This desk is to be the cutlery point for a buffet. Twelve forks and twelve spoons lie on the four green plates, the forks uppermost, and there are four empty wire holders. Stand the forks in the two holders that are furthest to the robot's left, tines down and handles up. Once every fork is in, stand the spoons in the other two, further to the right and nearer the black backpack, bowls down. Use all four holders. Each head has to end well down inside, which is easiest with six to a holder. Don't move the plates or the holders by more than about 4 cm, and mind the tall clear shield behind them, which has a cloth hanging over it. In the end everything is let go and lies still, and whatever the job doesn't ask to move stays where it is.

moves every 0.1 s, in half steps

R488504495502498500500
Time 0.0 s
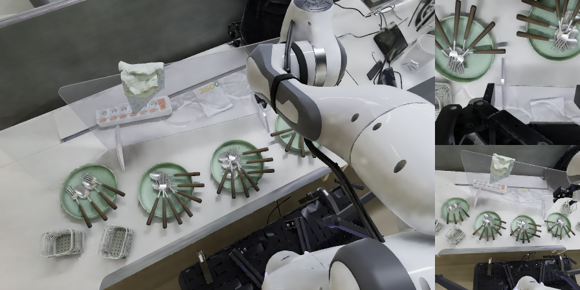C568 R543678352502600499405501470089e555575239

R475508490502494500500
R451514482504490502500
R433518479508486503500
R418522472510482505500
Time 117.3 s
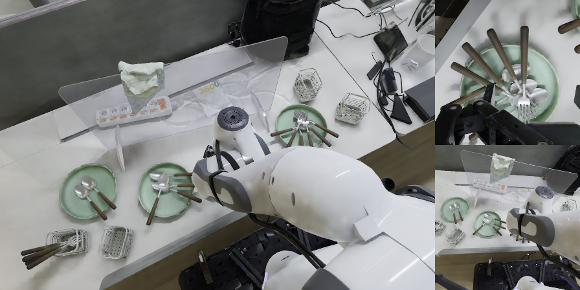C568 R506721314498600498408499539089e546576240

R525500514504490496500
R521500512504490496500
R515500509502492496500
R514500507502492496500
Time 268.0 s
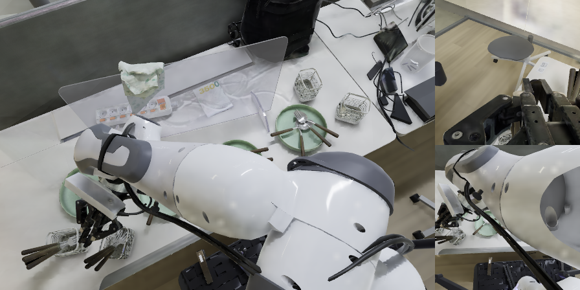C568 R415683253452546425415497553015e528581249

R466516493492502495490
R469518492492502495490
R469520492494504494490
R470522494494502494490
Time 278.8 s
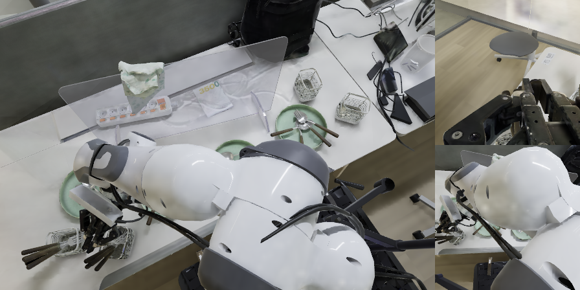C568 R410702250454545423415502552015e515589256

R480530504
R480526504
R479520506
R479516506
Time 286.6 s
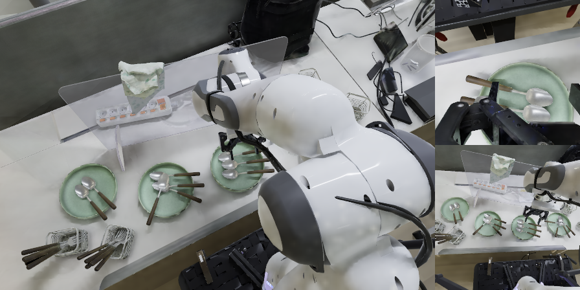C568 R523712322516585451403503474081e539582263

R587512547509478509505
R587514547509478509500
R587514547509478511500
R587514547509478511500
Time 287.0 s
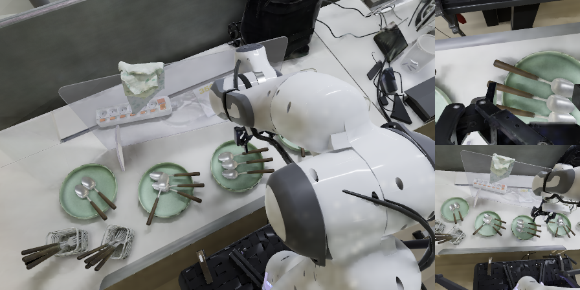C568 R535714330517589458406502466086e541582264

R587512545509478509500
R589512545509478509500
R589512547509478509500
R589514547509478511500
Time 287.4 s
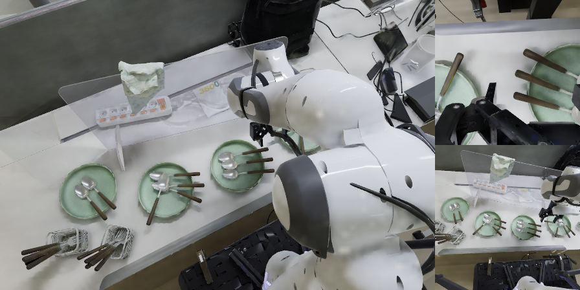C568 R547716337517592465409502459086e544582265

R591514547509478511500
R593516547509478509500
R593518547509480509500
R593520549509480509500
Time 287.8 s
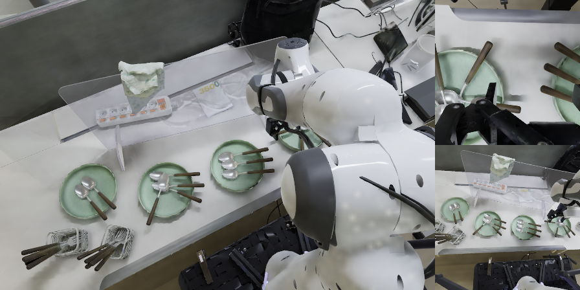C568 R560716344515595473412501453086e547582265

R592522551508480507500
R592524551508480507500
R594526555508480507500
R594524559507482509500
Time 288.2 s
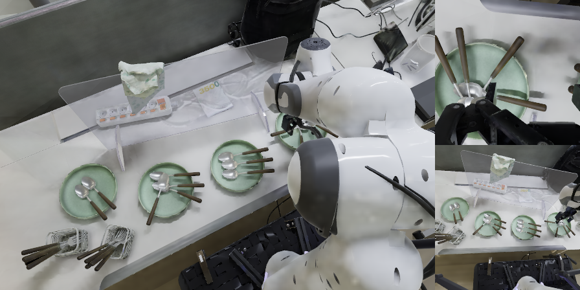C568 R572717350514597481415502447086e550583267

R594524561507482509500
R592524563507484511500
R584524558507484509500
R574524554505486508500
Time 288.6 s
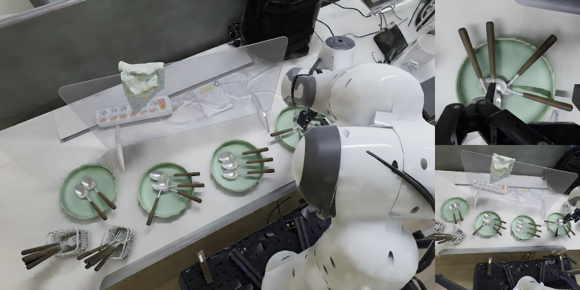C568 R584719357511599487418502443086e552584271

R563522547504488506500
R549522542502488506500
R541520537502488504500
R533520535500490504500
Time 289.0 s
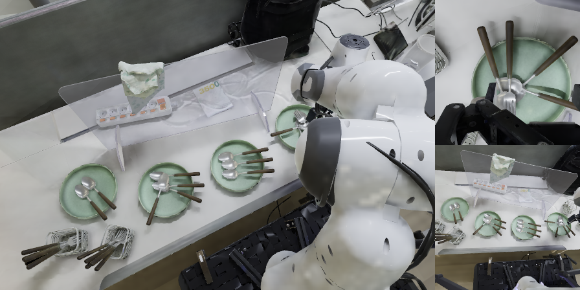C568 R591719360509599490419502441086e553586274

R530520530500490504500
R528520530500492504500
R524520528500492504500
R524520526500492504500
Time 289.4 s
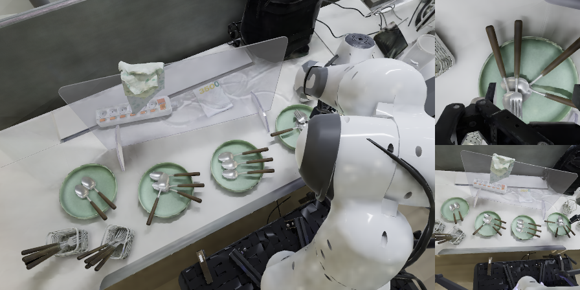C568 R594719362509599491420502440086e554587276

R524520526500492506500
R520518524500492506500
R516518521500492504500
R513518519500492504500
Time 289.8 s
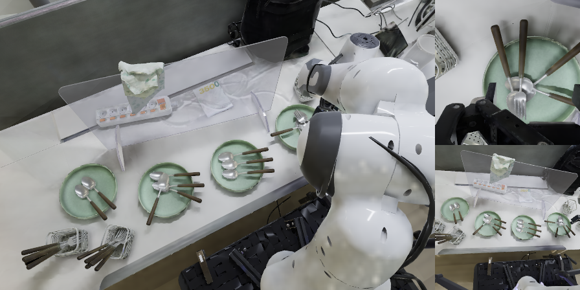C568 R596720363508599492420501440086e555588277

R509518517498492502500
R507518517498492502500
R509518515498494502500
R509516513498494502500
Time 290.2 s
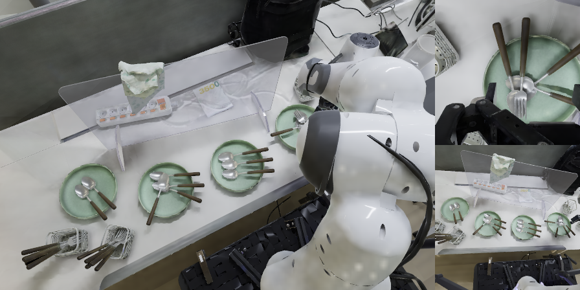C568 R596721365507599492421501438086e555588278

R507512509
R504506506
hold
R498496500
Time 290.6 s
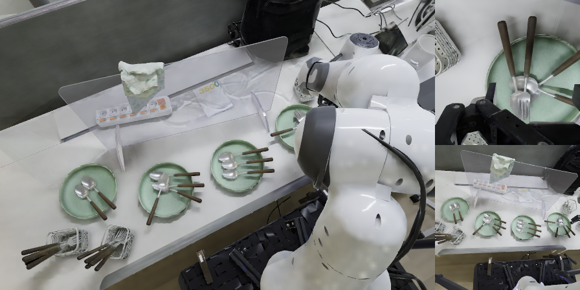C568 R597722366507599492423501437086e555590281

R496494496
R496494494
R496496494
R496496494
R496496494
R498496494
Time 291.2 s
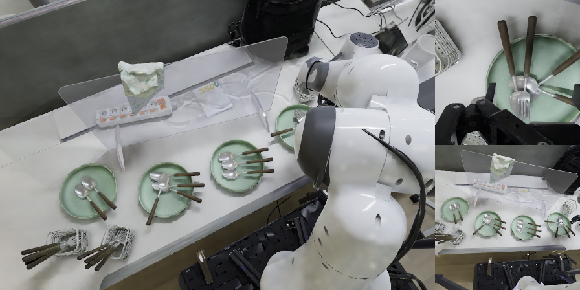C568 R597722366507599492423500437086e555590281

R498496496
R498494496
R498494496
R498496496
R498498496
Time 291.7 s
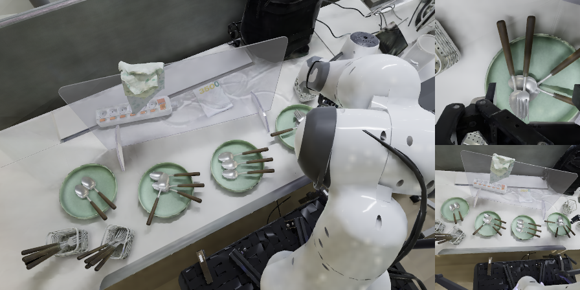C568 R597722366507599492423500437086e555590280

hold
R500502496
R500502496
hold
hold
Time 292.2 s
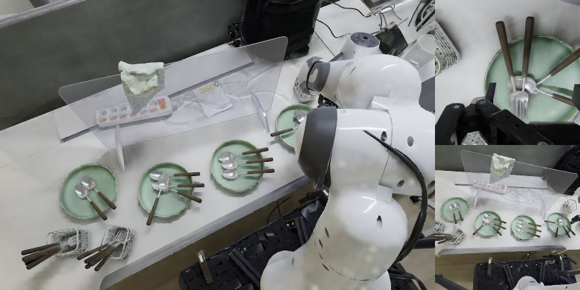C568 R597722365507599491422500437086e555590280

hold
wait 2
R509514489504502502460
R516528477508502505460
R525544464511502509460
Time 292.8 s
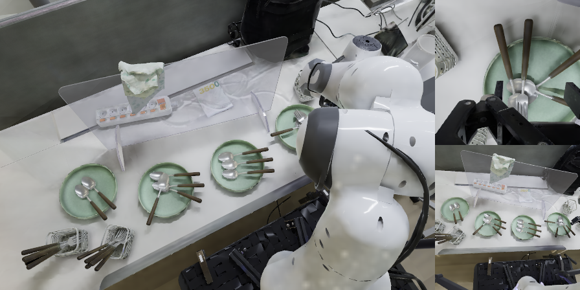C568 R597723364506600492422500438071e555589280

R529552456515502511465
R530558454517502511475
R528558454517500509485
R523560458515500509500
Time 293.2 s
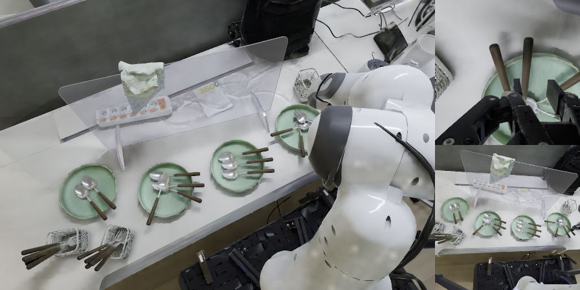C568 R602732356499600500420499440036e559590280

R521562461515500509500
R520564471514500507500
R520564477510500505500
R519562485508498501500
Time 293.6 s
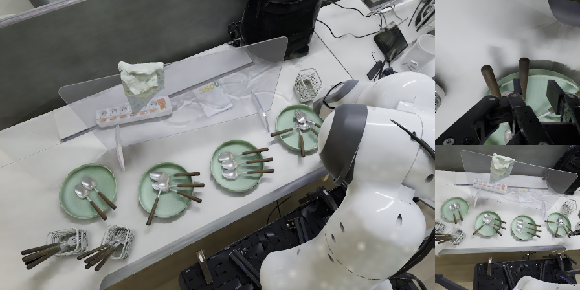C568 R605739350494600506419499441036e564590280

R514558495
R510554503
R508548507
R508544507502498500500
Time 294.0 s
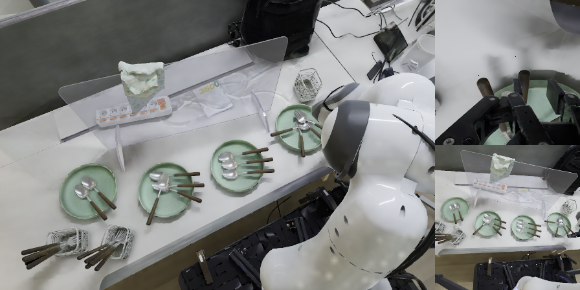C568 R605745348494600507420499441036e566593282

R509538509
R511536511
R513536513
R511536515
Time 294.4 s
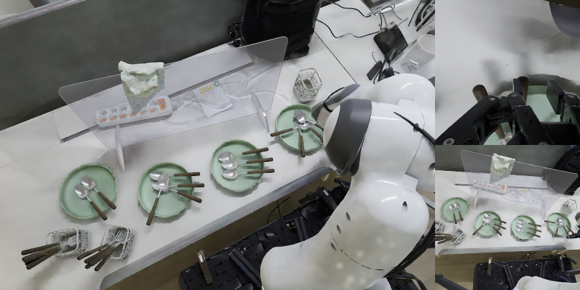C568 R605747347493599507419499441036e567594284

R511534517
R511528519
R511524519
R513522519
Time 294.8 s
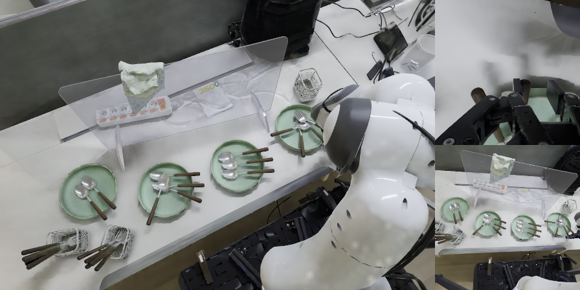C568 R605749347493599507420498441036e568595285

R513520517
R511520517
R509520515
R507516511
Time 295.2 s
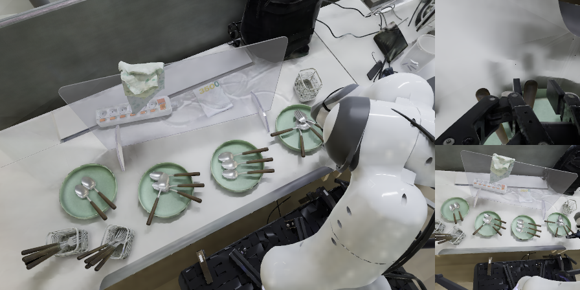C568 R606750349493599508420499440036e568596286

R504508506
hold
hold
R498494498
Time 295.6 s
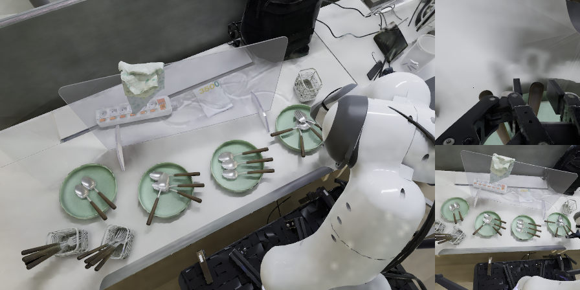C568 R607752350494599508420500440036e569598288

R498494498
R498494496
R498494496
R498494496
R498494498
R498494498
R498494498
R496494496
R496496496
R496498494
R496500494
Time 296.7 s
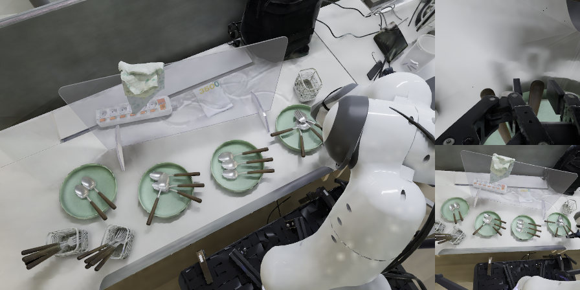C568 R607751350494599508420500440036e568597287

R496500496
hold
hold
hold
hold
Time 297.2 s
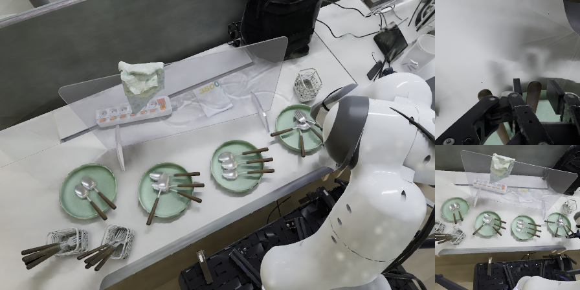C568 R606751349494599508420500440036e568597287

R500500500500500500464
R500500500500500500464
R500500500500500500468
R500500500500500500478
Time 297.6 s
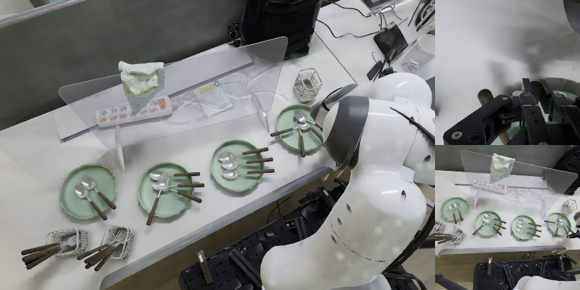C568 R606751349494599508420500440015e568597287

R500500500500500500485
R500500500500500500485
R500500500500500500485
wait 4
R500492500
R500484500
R500468500
R498456498
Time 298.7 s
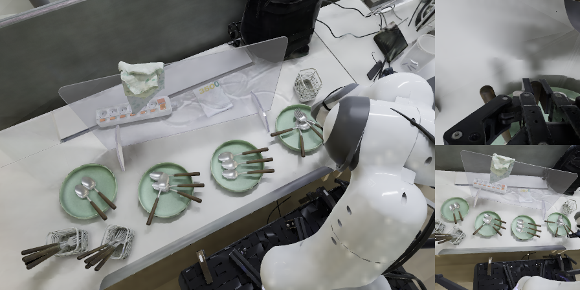C568 R606749350494599509420500440015e568596286

R487440489496502498490
R475430482494504498490
R452430470490510495490
R431434463486514493490
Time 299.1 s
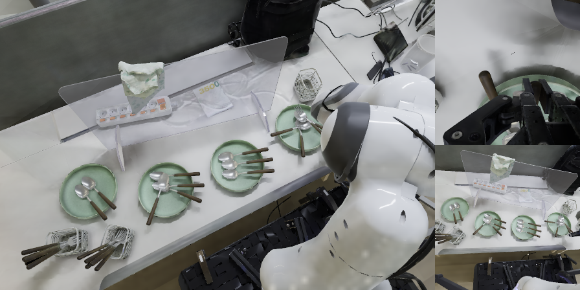C568 R605742349495600508420501440015e565591281

R423442456486514493490
R415452453485516491490
R416460449485518491490
R420464450485518491490
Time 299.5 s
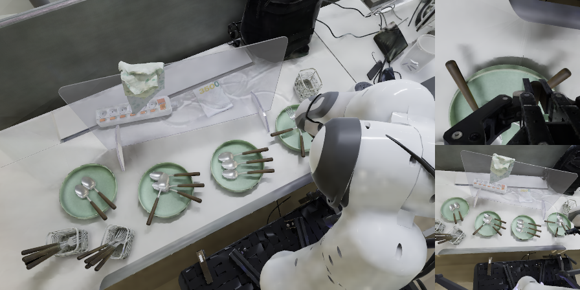C568 R591734343500600501417500445015e557585271

R422466450485518491490
R422468450485518491490
R425468454485518491490
R423468454485520491490
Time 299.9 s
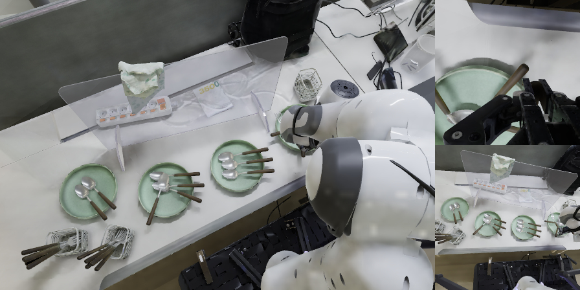C568 R579731337503600494414499449015e554581265

R423468456485520489490
R427468456485520489490
R427468458485518489490
R425468458485518489490
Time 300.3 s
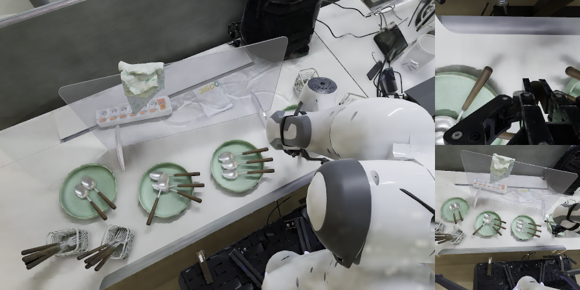C568 R565727330506599485410498456015e553579257

R427470460485518489490
R425470460485518489490
R425470460485518489490
R427470462485518487490
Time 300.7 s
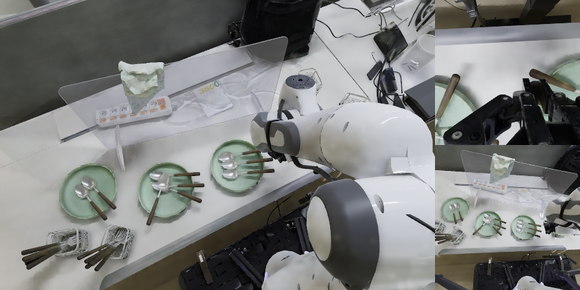C568 R553724323507597476408498462015e552578253

R425468462485518487490
R422468464485520489490
R422466468485520489490
R420466470485520491490
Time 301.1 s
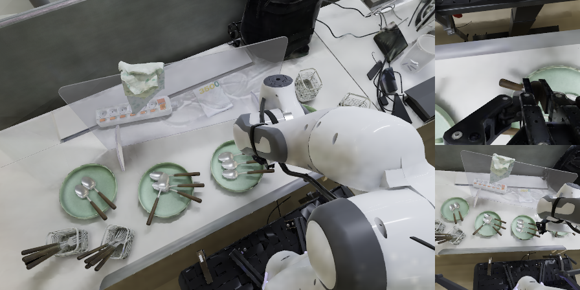C568 R541720316509594468405498468015e551577250

R418466472483520491490
R420466474483520491490
R418466474483520491490
R416466474483520491490
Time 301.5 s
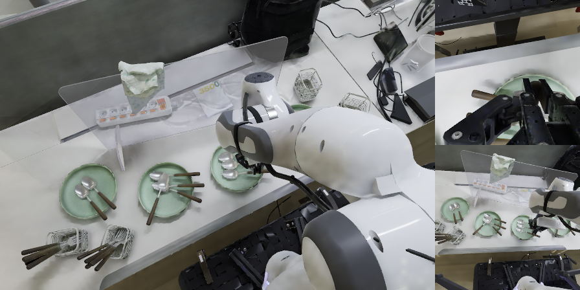C568 R529716310508591460403497474015e549577249

R416468474483520491490
R416468472483520489490
R414470471481520489490
R416472474481518489490
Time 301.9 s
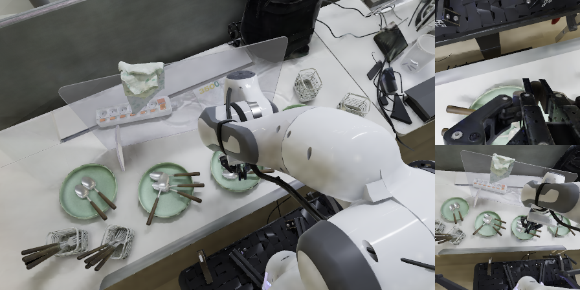C568 R517712303507588452402497481015e547577248

R414474475481518491490
R412476475479518490490
R413478477479518488490
R411478477479518488490
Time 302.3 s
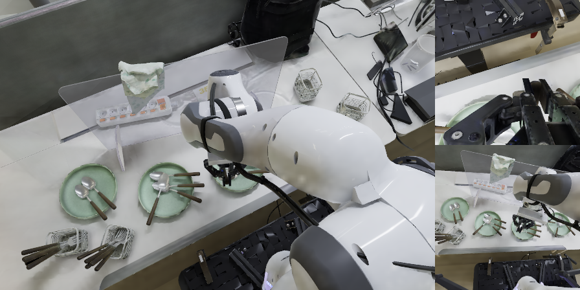C568 R505707297504583445401496488015e545577249

R409480477479518488490
R411480477479518488490
R410480475479518490490
R408478475477518490490
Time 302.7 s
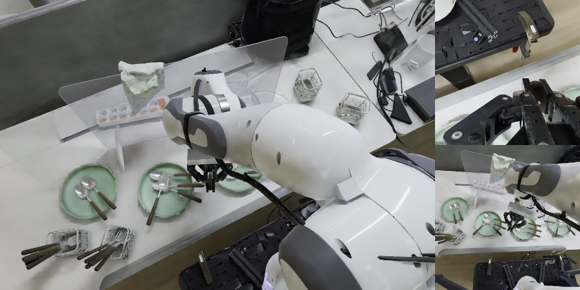C568 R492703291500578437400496495015e542578251

R410480475479518490490
R409480477477518490490
R408480475477516490490
R410480475477516490490
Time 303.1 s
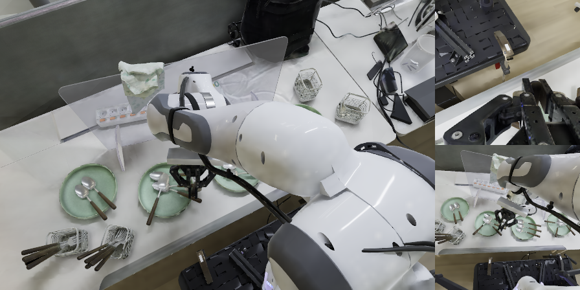C568 R480699285495572431400495502015e538579253

R406480475477516490490
R404480475477516490490
R405480477477516490490
R406480475477516490490
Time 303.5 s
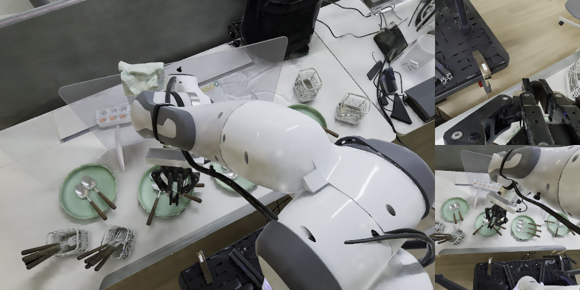C568 R467695280490565425401495509015e535580255

R406482475477516490490
R408482475477514490490
R406482475477514492490
R404482475475514492490
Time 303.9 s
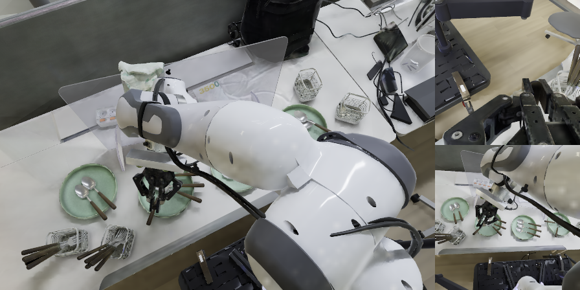C568 R455691274484558420401495516015e531582257

R404484475475514492490
R404484473475514492490
R402484473475514492490
R404484473475512492490
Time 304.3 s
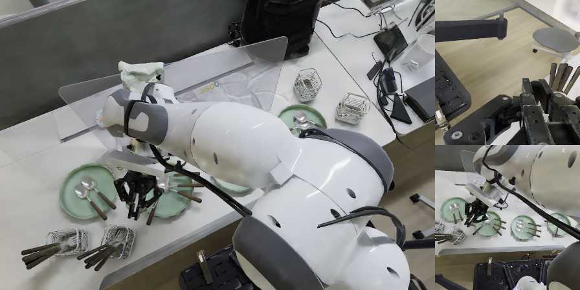C568 R442687269478549416403495523015e528584259

R404486471474512494490
R402486469474512494490
R406488469474512494490
R408494467476512494490
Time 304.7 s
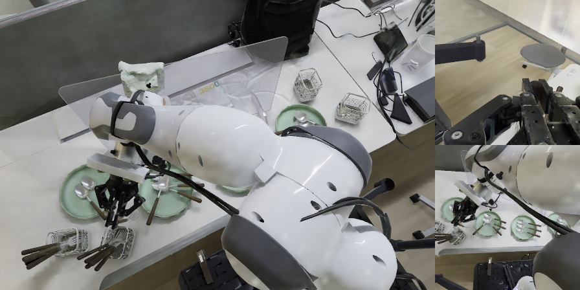C568 R429684262472540413404495529015e524586261

R416498470478510494490
R424502474483510493490
R431506479486508493490
R441510486489508491490
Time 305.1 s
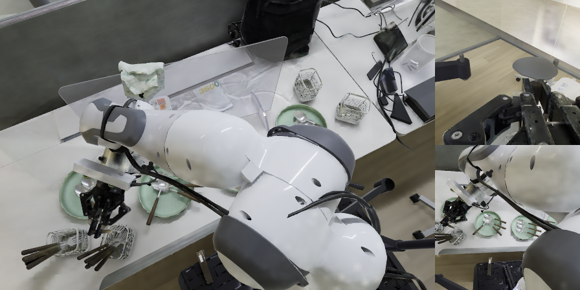C568 R421682257468532411405495532015e521588262

R451512488491506491490
R457514491493506491490
R462516493493504491490
R464516493493504489490
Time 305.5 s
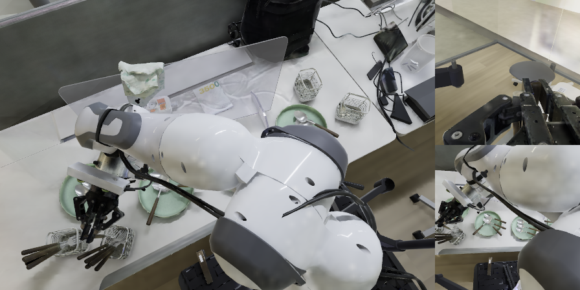C568 R417681254467530411406495534015e520588262

R466518495495504490490
R466518493495504490490
R469520492495504490490
R470518494495504490490
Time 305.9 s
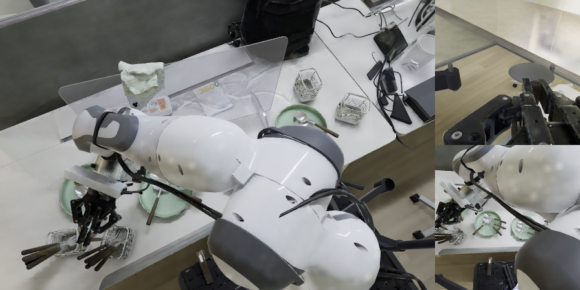C568 R415682252466529411406496534015e519589262

R474518498495502490490
R478518502497502490490
R480516504497502490490
R479516506497504490490
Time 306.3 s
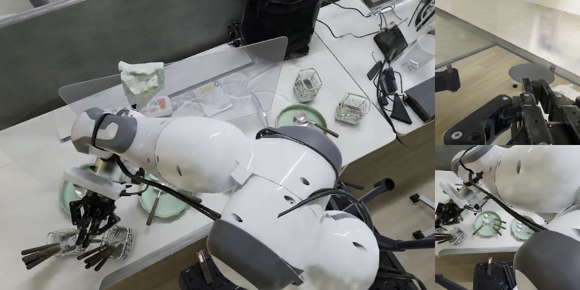C568 R415682252466529411406496534015e518589262

R479516506497502490490
R482514505497502492490
R486510503496502494490
R494508504
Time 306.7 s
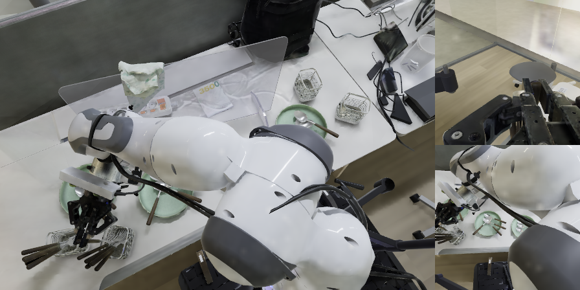C568 R412684252466529410406500535015e516590263

R498502504
R502498504
R504496502
R504494500
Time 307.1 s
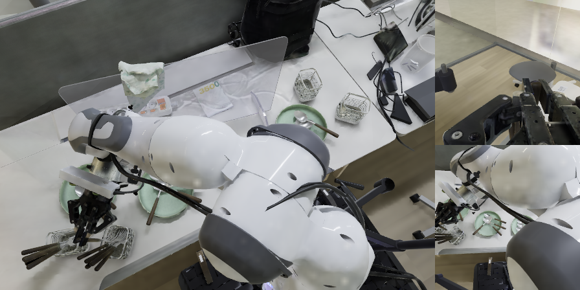C568 R412685253466529411407501536015e516591264

R504496498
R504494496
R504494496
R504496496
R506496498
R506496498
R506496498
R506496498
R506498496
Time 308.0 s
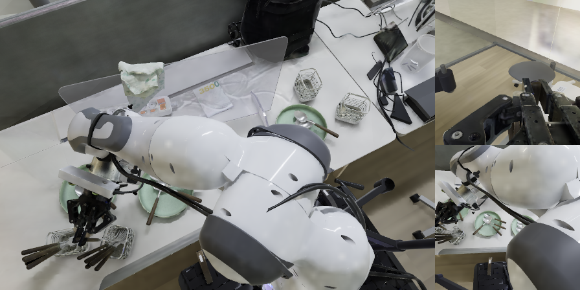C568 R412684253466529411407501536015e516591263

R506500496
R506500496
R504500498
hold
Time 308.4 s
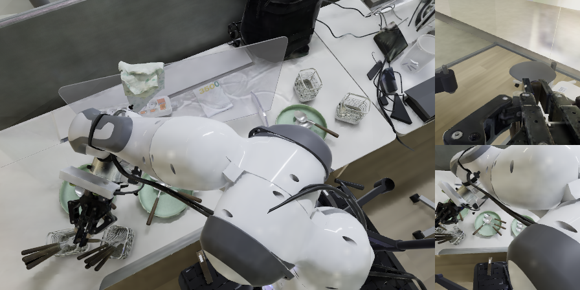C568 R412684252466529411407501536015e516591263

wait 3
R502516502
R502532504
R502548506
R499562508
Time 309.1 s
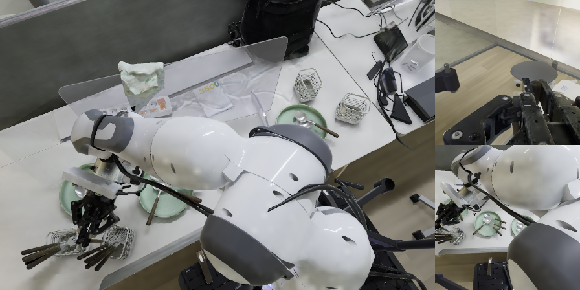C568 R414685252466529410407502536015e516591263

R495572508
R491576509
R489564507
R487558509
